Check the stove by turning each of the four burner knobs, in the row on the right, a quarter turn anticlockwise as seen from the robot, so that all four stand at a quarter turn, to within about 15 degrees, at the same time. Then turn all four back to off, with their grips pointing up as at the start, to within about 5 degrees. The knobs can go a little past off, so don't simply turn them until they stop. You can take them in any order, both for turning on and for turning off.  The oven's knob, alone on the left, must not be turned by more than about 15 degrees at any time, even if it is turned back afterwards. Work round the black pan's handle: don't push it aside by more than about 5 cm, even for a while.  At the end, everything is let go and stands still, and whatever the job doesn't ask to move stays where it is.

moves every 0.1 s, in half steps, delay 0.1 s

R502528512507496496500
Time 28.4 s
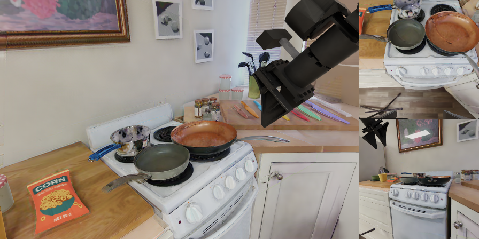C520 R549541360452569554573498568074

R505554526516492490500
R508582535520490485500
R512578528515490482500
R512574536521490482500
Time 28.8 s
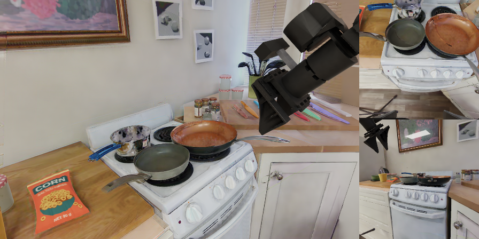C520 R549549362452568556570491571074

R510572547526490483500
R514590552529488480500
R514574542521492480500
R512574547521490480500
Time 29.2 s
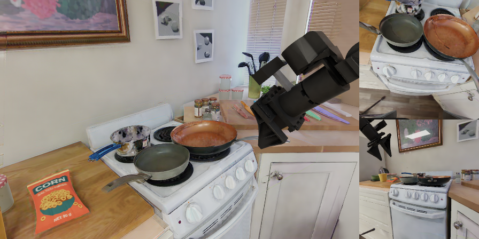C520 R550558367453564561565479573074

R511578551524490479500
R516594554526488478500
R520606552525488474500
R519600557527486474500
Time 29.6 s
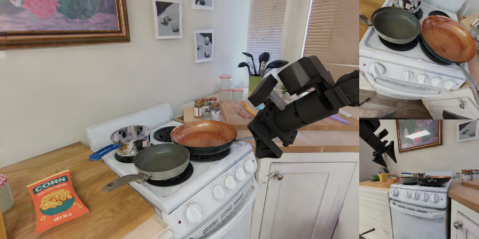C520 R551569374454561565559467573074

R516586558530486477500
R514580561533484478500
R516578560535484478500
R515574556533484478500
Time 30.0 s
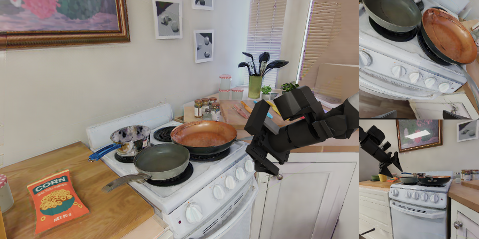C520 R552582382456557569551452572074

R515572556533484478500
R516570558535482478500
R516564554533484478500
R516564552533482478500
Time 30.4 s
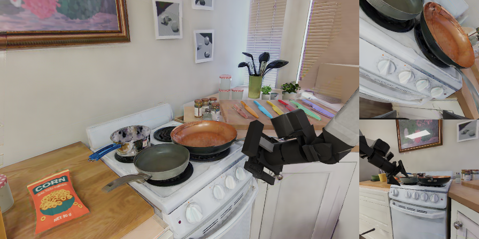C520 R555593392458551575541437566074

R512558549531480479500
R509554545530480481500
R505534534523482486500
R497518535522484490500
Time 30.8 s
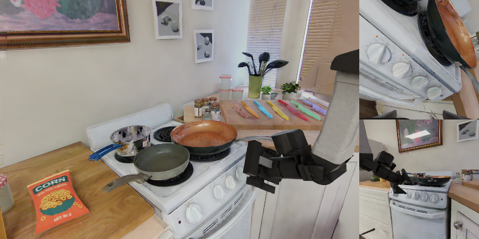C520 R557603398458548577532428562074

R495510534521484493500
R495520529518486492500
R502534518511488488500
R503536509507488489500
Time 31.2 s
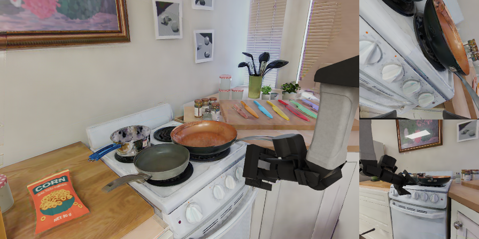C520 R557603404455540580527420554074

R503532508505490490500
R504532507506490492500
R504534507503490490500
R506536506503490490500
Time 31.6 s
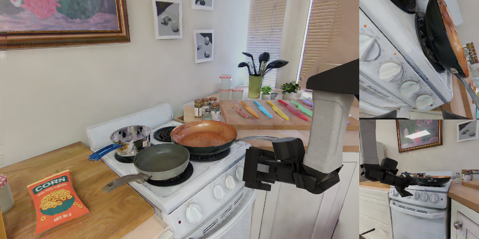C520 R557605407454537581523417551074

R504534501501492491500
R503530497500494494500
R501530491496494495500
R501528491496494495500
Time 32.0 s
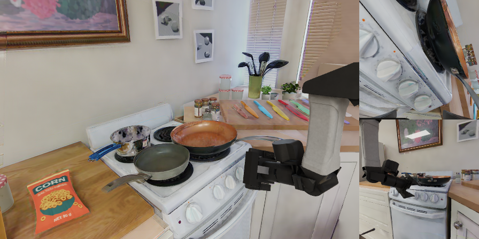C520 R557605408454536581522416549074

R502530489496494495500
R502530489494494494500
R504528488494496496500
R504518492494498496500
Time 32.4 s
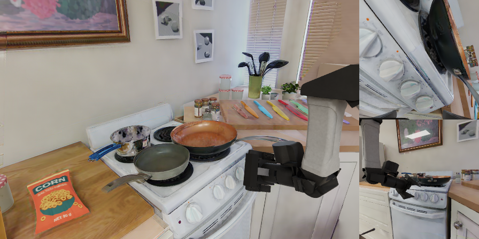C520 R557607408453537580520416550074

R504514494
R502510495
R502510495
R502510495
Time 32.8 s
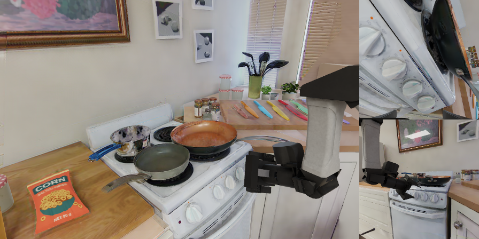C520 R557608407453537580519416551074

R502510495
R502508495
R502510495
R502508495
R503506497
R503504497
hold
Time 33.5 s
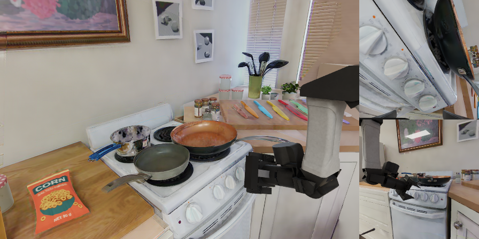C520 R557609407453539579519416552074

hold
hold
R520510521499502509500
R539520540499502515500
R535520541499502515500
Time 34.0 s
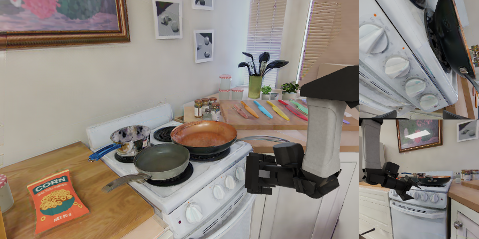C520 R561612408454541579519418554074

R528510556501502521500
R513498568505498528500
R498490562507496525500
R506504561505498526500
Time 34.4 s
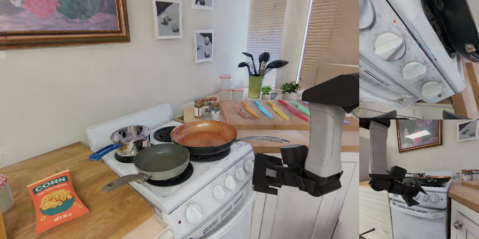C520 R568616416454539580527421555074

R505512558502498525500
R502516561502498525500
R488510551502498525500
R473502539501498523500
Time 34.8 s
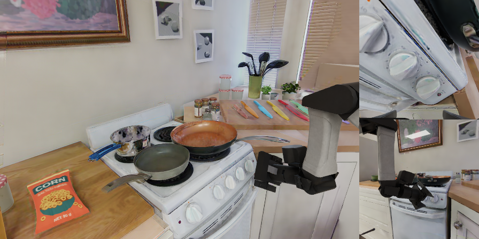C520 R571621424452535580535424555074

R461500528501498523500
R464498523500498519500
R465486527501498515500
R461472534502496512500
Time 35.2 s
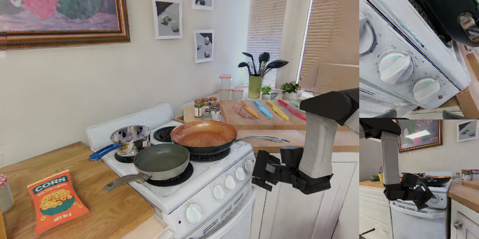C520 R569623428451533580540427555074

R464472529503496508500
R469478519503496508500
R475484508500496506500
R477484508502496506500
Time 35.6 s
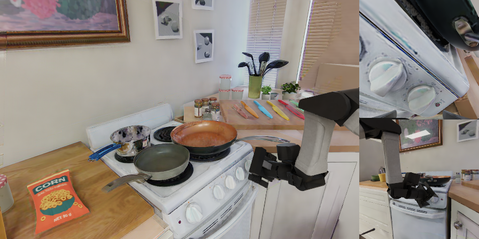C520 R567621431450532580541427555074

R477482508502496506500
R478480510504496505500
R480480509504498505500
R486482509
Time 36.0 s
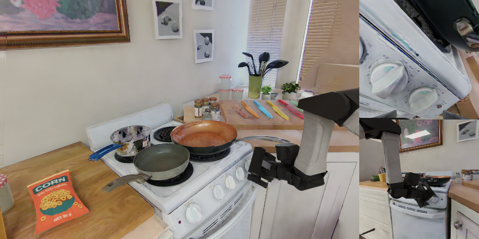C520 R565621431449531580542428555074

R494486506
R499488504
R501488504
R501490504
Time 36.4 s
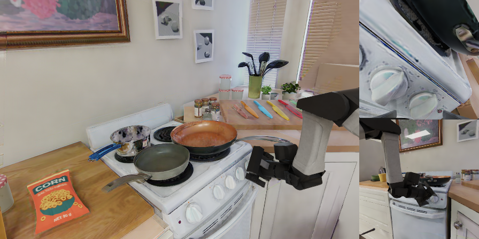C520 R564621431448531580542428555074

R501490504
R501490504
R501490504
R501490504
R501490504
R501490504
R501490504
R501490504
R501492504
R501496502
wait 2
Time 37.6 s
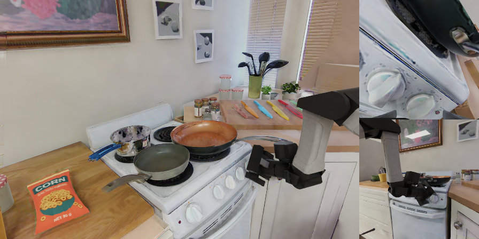C520 R564620431448530580543428555074

hold
R502500499500500500460
R502500499500500500460
R502500499500500500460
R502500499500500500462
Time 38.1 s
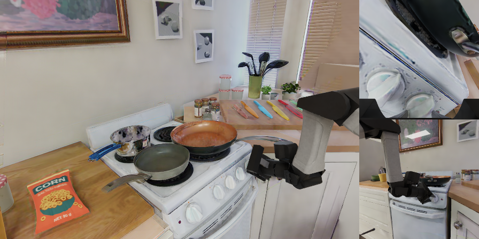C520 R564619432448529580543428554019

R501508497497498499482
R501506497499498498486
R499506498499498498486
R497506499499498498486
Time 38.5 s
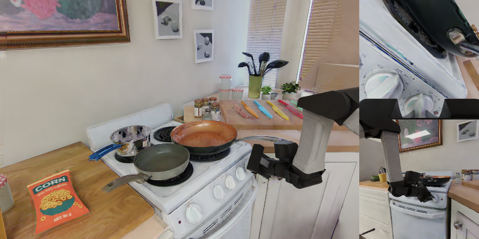C520 R564619432448529580543428554015

R503504501509492489490
R506500506520486478490
R502500506543472453490
R499500504565462431490
R499498504583454416490
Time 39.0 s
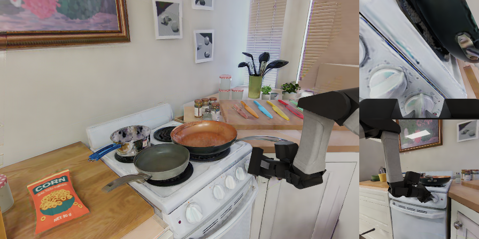C520 R564619432444529578525417549015

R500498506592450409490
R501494504579456422490
R503494501566464435490
R503492501546478457540
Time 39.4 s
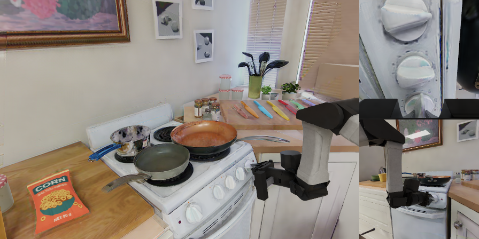C520 R565619432437525574487403521015

R503492501531488474540
R516482490510500492540
R530484475491510505535
R529490462477518512515
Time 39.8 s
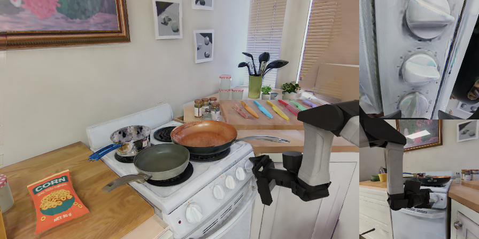C520 R565617431435524572473404508063

R525482468474526517508
R500478464474530522500
R480488448470534523500
R472500448474526517500
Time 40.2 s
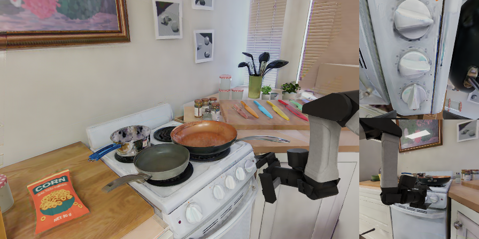C520 R566614424441529575482404523075

R460510452475528519500
R469514464479532518500
R479514469480534515500
R493510479460542550500
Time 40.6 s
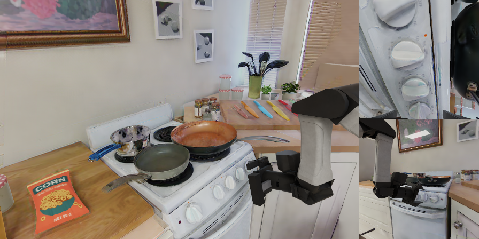C520 R556615416444533576490406534075

R509504490439550582500
R520504497424558611476
R525512498411562623476
R524528490403560631489
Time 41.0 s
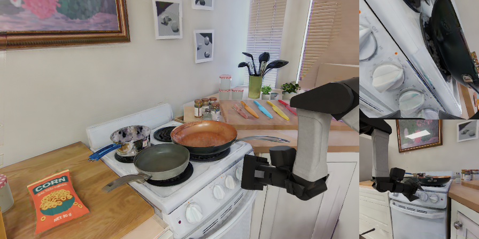C520 R555611417446529579538424553041

R518538485398558634509
R498550488418544606500
R479550494441528575500
R468548498460516550500
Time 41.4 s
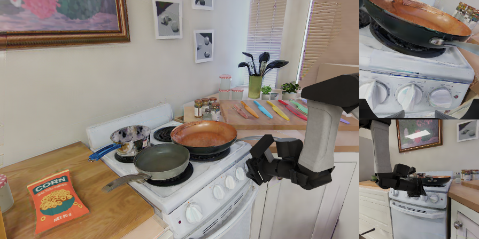C520 R558614417451531582578472557049

R475558494469510532500
R483566487470506519500
R488566483474504509500
R487552487479502505500
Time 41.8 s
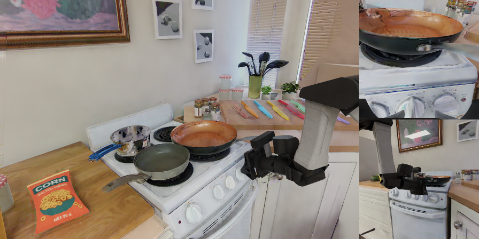C520 R555613421451528582584490554049

R487546492482500502500
R489544491481500500500
R490546491483500500500
R493548486483500500500
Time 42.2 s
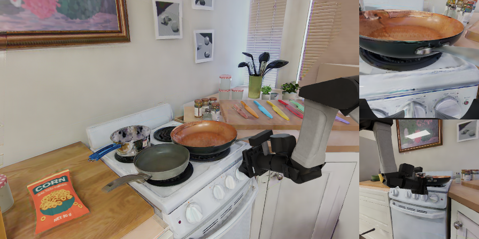C520 R553613422450528582584492553049

R494546483483500500500
R494548481483500500500
R494546481485500499500
R494544483485500499500
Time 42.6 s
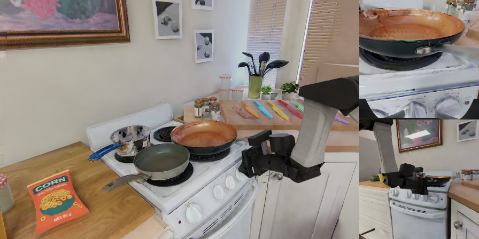C520 R553614423451530582584493554049

R494542483485500501500
R497542486487502500500
R502536487489502499500
R503526490493502498500
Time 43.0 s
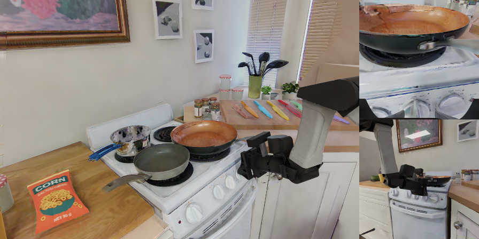C520 R552618421450533580584496554049

R503508497
R503498501
R503496503
R501496504
R501496502
R501496502
R501496502
R501496502
R501496502
R501496502
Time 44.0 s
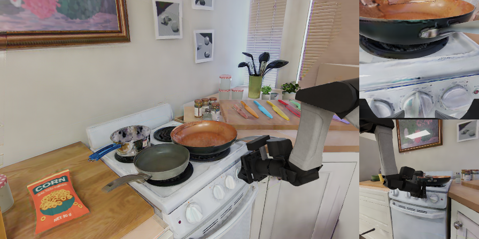C520 R552619420451535579584497554049

R501496502
R501496502502500499460
R501496502502500499460
R501496502502500499465
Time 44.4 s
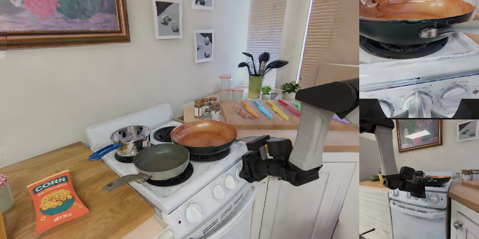C520 R552619420450535579584497554017

R503496501502500499484
R503496503502500499485
R503496503502500499485
R503496503529484469490
R503496503557468438490
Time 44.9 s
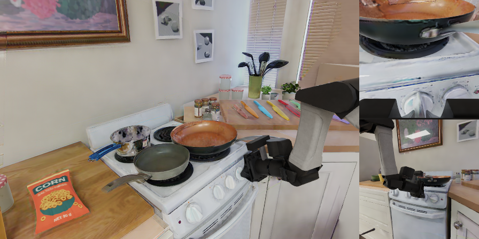C520 R552619420450535579584496554016

R503494503582452413490
R503494503595446400490
R504494505601442393490
R504494505601440389490
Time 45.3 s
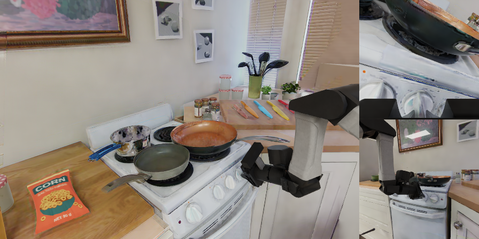C520 R552619420445526579561448560016

R502494506603440387490
R497494503602438385490
R498492501584446406490
R499492498565456425490
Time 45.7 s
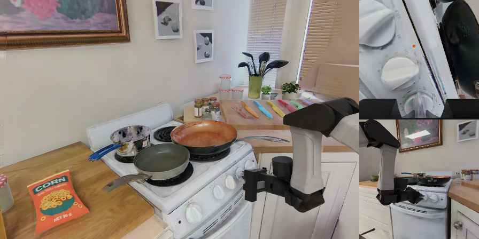C520 R552619420434522572500404529016

R501492497543470452540
R501492496526480472540
R512484485505490490540
R522480471485498501533
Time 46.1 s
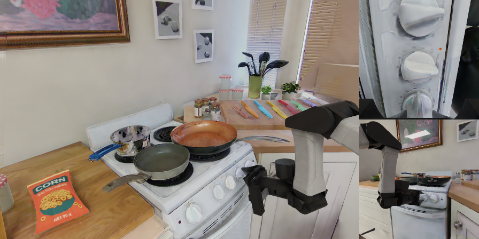C520 R553618420432523569481403514051

R528482463475502508514
R523466475474506515508
R493460475475508519500
R471468457470510519500
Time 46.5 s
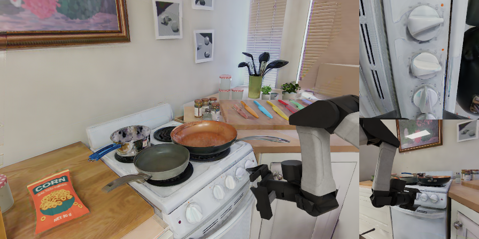C520 R556619413433529568483404524075

R466480457472510516500
R471488470447520543500
R491488492423534571500
R509488508401548593476
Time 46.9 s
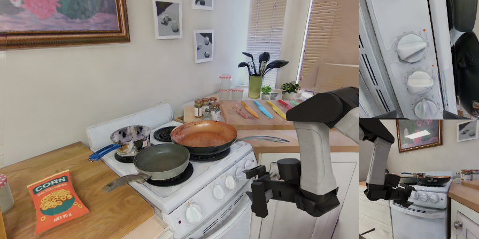C520 R550617406431532565501411545075

R513488508390552603476
R512496504383554610489
R509502501378552614509
R471492489401540589500
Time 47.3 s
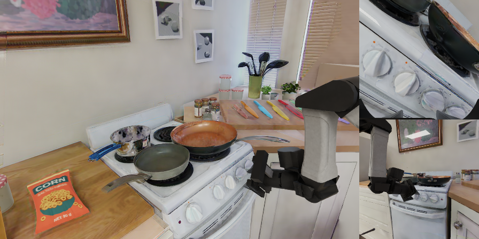C520 R552617408434531569548447570051

R435480478427528563500
R430470480452516538500
R437496490461514528500
R461528505463518521500
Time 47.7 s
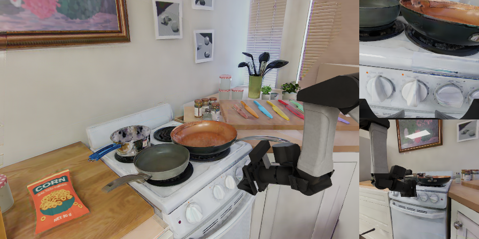C520 R543617404433535566568493573049

R478522522471518514500
R484518529475514507500
R496518512479508501500
R499516503483504500500
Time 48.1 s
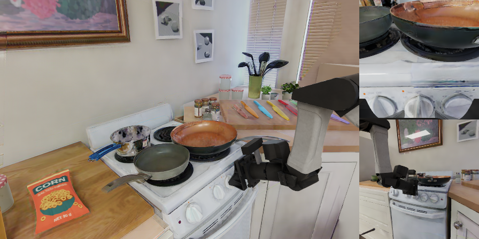C520 R539616410436534568573502568049

R501520491485502499500
R503518490487502498500
R502516493489500498500
R502514493490500497500
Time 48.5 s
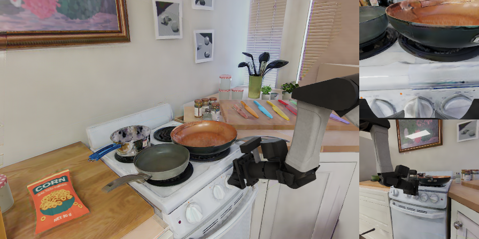C520 R539617409436536568574504567049

R501512496493500498500
R499504498496500499460
R498500501498500501460
R498498501500500500465
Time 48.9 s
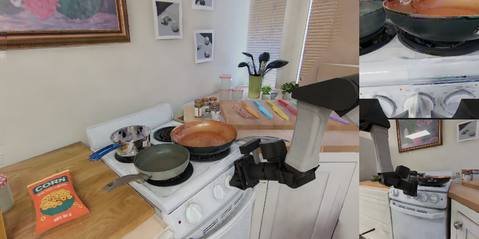C520 R539619408436539566574507567017

R501498504502500499484
R503496503503500497484
R503496503503500497484
R503496503531484468490
R503496503559468438490
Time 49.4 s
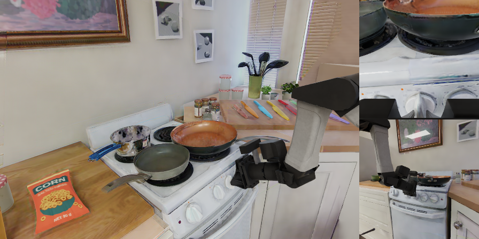C520 R539619408436539566573506568017

R503496503586454411490
R504496505600446398490
R504496505605442392490
R506496504608438389490
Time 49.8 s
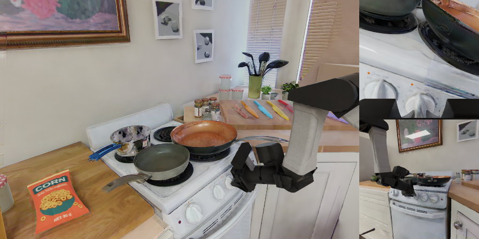C520 R539619408437541566552459575016

R506494504610436390490
R504494507612436388490
R506492504595448406490
R509492501576458425490
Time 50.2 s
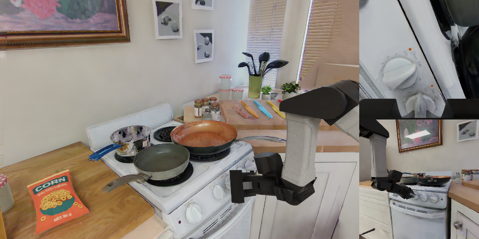C520 R539619408437541566498414551016

R508492499549474452540
R508492499531484473540
R520478489509498495540
R531466479492508513533
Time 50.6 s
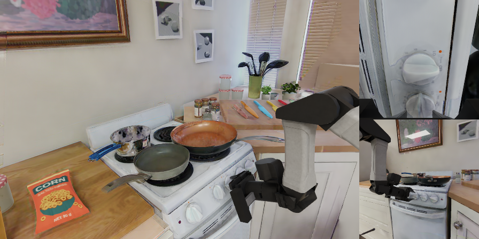C520 R539619408437541566472409530051

R534460469481514525514
R526440476479518537507
R493432475481522543500
R470442462481522544500
